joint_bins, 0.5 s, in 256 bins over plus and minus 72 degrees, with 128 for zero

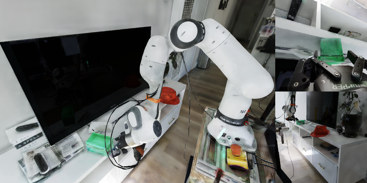R joints 8 52 25 -119 -145 137 146, 503 332 60, 69 16 -71, -22 98 0, 87. Camera 148 678 744, 42 -73 -54, -86 -51 3

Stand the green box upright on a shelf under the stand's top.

128 135 127 136 127 129 126 255
